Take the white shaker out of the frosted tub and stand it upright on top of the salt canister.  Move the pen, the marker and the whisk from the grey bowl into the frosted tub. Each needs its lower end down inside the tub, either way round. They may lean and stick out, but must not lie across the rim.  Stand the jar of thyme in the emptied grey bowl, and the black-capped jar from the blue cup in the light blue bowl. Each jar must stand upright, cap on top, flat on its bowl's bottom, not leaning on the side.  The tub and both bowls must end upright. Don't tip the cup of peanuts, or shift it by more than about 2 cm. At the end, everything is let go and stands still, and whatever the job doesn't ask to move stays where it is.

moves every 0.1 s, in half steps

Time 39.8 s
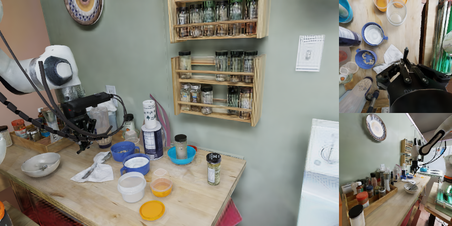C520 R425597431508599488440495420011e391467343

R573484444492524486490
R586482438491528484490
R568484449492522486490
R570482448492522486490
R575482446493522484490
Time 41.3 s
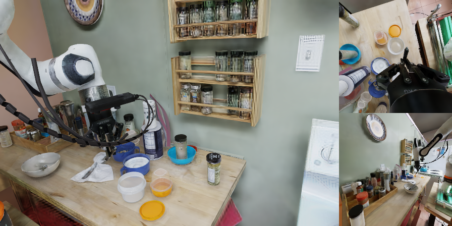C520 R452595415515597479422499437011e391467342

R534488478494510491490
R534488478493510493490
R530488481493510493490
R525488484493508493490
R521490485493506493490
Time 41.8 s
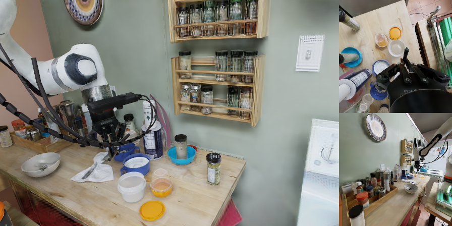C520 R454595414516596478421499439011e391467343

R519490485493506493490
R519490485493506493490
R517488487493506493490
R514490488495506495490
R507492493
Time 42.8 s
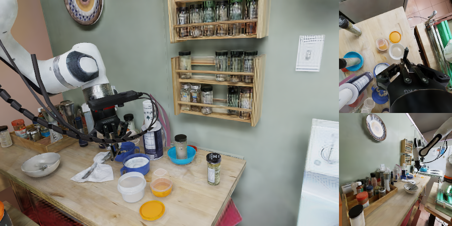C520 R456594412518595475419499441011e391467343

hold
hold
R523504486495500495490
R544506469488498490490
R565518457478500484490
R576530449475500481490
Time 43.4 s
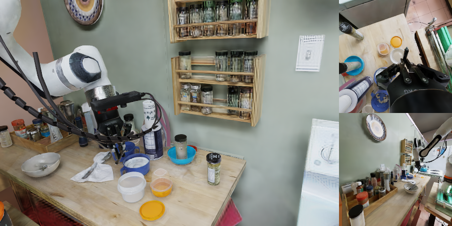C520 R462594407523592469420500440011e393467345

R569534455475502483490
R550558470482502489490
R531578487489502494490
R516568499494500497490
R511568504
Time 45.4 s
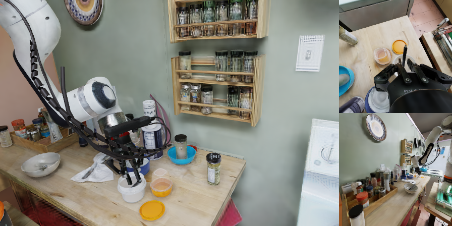C520 R470614403530587460420500440024e402469366

R477406516502500502500
R462372522505500505500
R434382527508498510540
R412406527510498512540
R394434524510496514537
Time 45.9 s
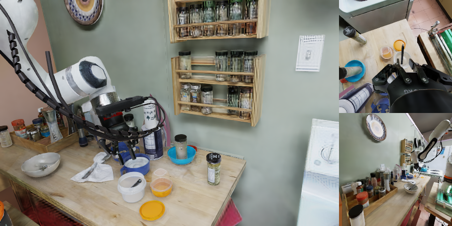C520 R465598410529589464419503441041e395467355

R411462509506496513527
R410478506505496515519
R405486507507496516509
R392490513509496518500
R411490509505496515500
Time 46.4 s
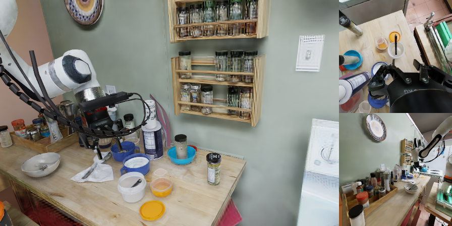C520 R450596414525592470420502440064e391466347

R409488510507496516500
R405488511509498516500
R391490517511498516500
R411490511510498514500
R408490512510498514500
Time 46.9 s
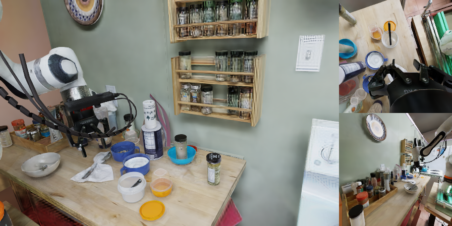C520 R437595419521595475421501438064e389467342

R404492513512498514500
R393492520515498517500
R410494514512500514500
R410494516514500515500
R405494520514500515500
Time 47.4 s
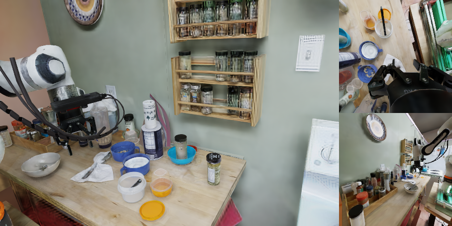C520 R423595423515597481422500437064e388467337

R392496523516498515500
R412496517514498513500
R410496516514500513500
R405496518514500515500
R393496521515500517500
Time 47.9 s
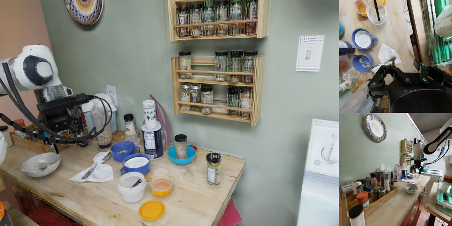C520 R409595428510599489423501436064e388468334

R412496517512500514500
R412502517510498512500
R407506518510500512500
R401510519512500514500
R414508515508500514500
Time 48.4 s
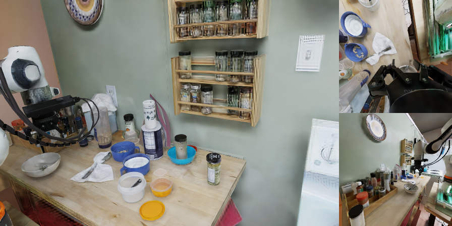C520 R395596432505600496424502436064e388468333

R425516511506500511500
R437520511505500509500
R441522510503500509500
R446522507501500508500
R450520505499500508500
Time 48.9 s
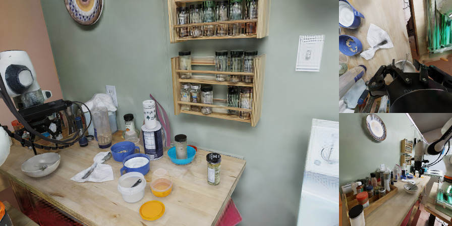C520 R387598435503600500424502435064e389468336

R457516504499500508500
R460514505499502506500
R462512505501502506500
R462510505501502506500
R462510505499500508500
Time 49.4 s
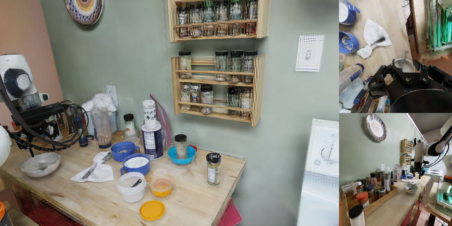C520 R383601436503600500424502435064e388467339

R467506502499500508500
R473504501499500506500
R478500500
R480498500
R480498500
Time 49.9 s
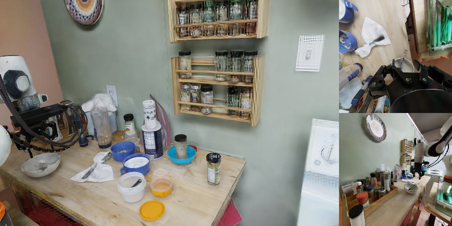C520 R382602436502600500424502435064e388467341

R480498500
R484498501
R490498500
R496500501
hold
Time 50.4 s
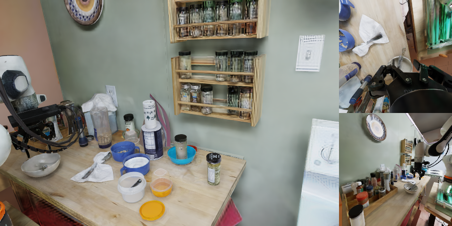C520 R379602436500600501424500435064e389467341

hold
hold
hold
hold
hold
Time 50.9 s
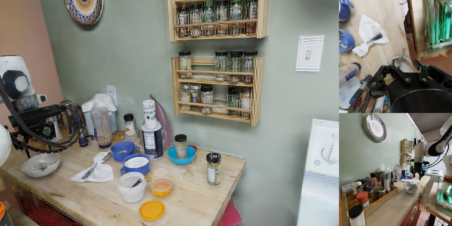C520 R379602436500600500424500435064e389467341

hold
hold
R509516483498504500469
R520534469498510500469
R522554465498514500472
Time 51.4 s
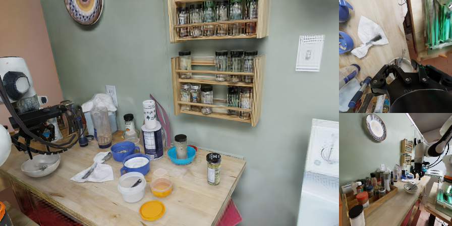C520 R380604434500600499423499436046e389467342

R522570469500518500482
R516568480502514500491
R510564488502510500500
R507550495502508498500
R507542497502506498500
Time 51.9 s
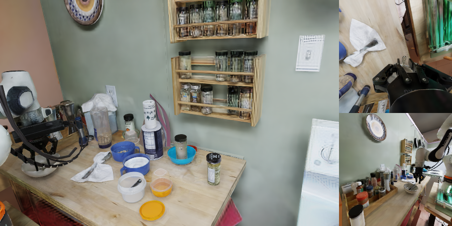C520 R382614431499600498420498440033e388466350

R506532499502506498500
R506524499
R506516499
R506510499
R506504499
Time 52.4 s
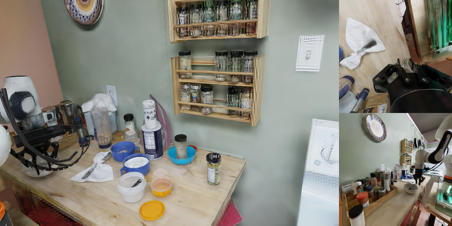C520 R382618431499600498419498441033e388466355

R506502501
R504502501504504499467
R504502501504504499467
R504502499502502498470
R503502494502500498480
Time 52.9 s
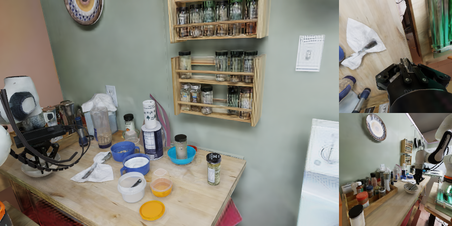C520 R382618432499600499419499442013e388466355

R501502496500500498487
R501500494500500498487
R501470496500500500487
R501442496
R505398495496500497490
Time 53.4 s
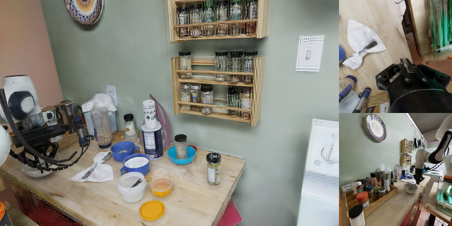C520 R382616431499600499418499443013e388467351

R509362495
R528340493493504495490
R547332486491508492490
R578350473485510491490
R602372465483512491490
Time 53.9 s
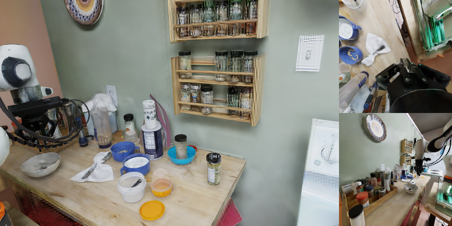C520 R390592430504600493416499446013e387469330

R608408462483512491490
R606438466483510493490
R599456467483506495490
R567470477486502500490
R569476478486500500490
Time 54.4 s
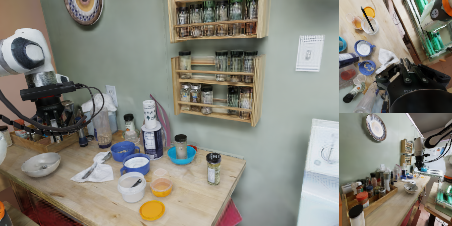C520 R408583424509599485411501454013e385470325

R573480478484500499490
R588482475482502497490
R568484482484500499490
R572486482484502501490
R576486481482502501490
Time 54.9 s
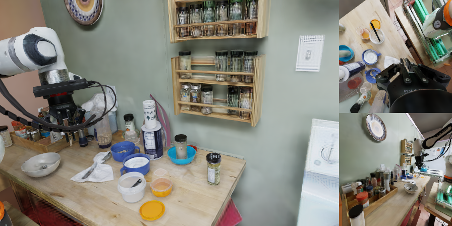C520 R421582419511597478409501459013e385470328

R591484478482502499490
R572486482484500501490
R575486481486502501490
R579486480484502501490
R587484477484502499490
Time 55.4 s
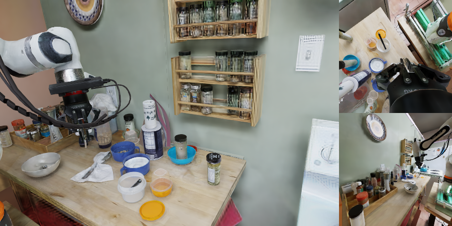C520 R434581415513595471407502463013e385468333

R572486482486500501490
R566486485487500502490
R557488488487498502490
R553486487487498502490
R547486488489498504490
